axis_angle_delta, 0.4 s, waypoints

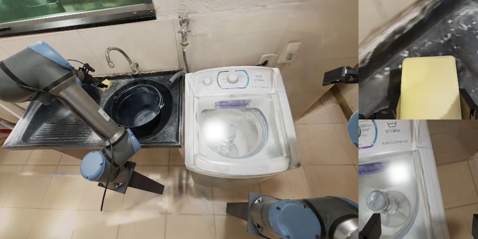R 378 -430 421, 48 1 -88, 2 -100 0, 88. L 563 753 28, 44 -22 -87, -45 -89 0, 57. Camera -25 -95 819, 44 23 -87, 25 -96 -13

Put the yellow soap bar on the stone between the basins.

left position: -0.1 -0.1 0.0; rotation: 0.76 0.64 0.09 0.1; gripper: 7.4
